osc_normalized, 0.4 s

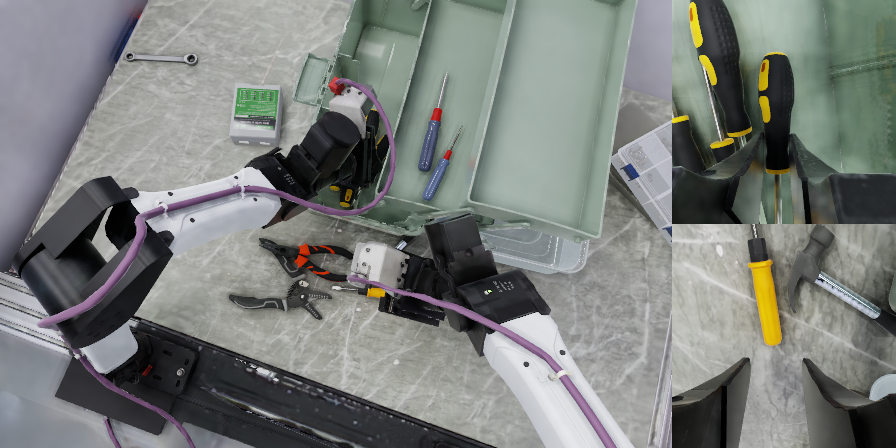R 240 -91 66, -3 42 -91, 100 9 1, 38. L 433 35 48, 69 -39 -61, -10 -89 45, 18. Camera 160 16 763, 20 6 -98, 33 -95 1

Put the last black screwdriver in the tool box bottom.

[0.003, -0.005, -0.004, 0.004, 0.002, -0.007, 0.15, -0.003, 0.001, -0.003, -0.002, 0.005, -0.001, 1.00]
